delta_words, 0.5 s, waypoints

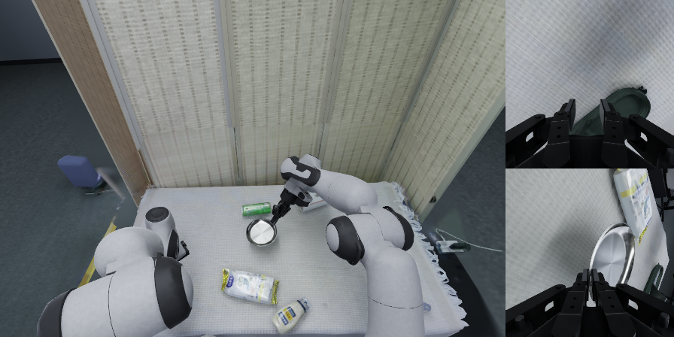R 64 1003 667, -52 73 -45, -55 -69 -47, 4. L -352 987 470, -11 99 0, -75 -8 -66, 30. Camera 1106, -2 71 70, 100 3 0

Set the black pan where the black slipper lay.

R left 31 down 46 away 8 tipaway 1 ccw 2 tipright 1 close 4 L right 0 close 1
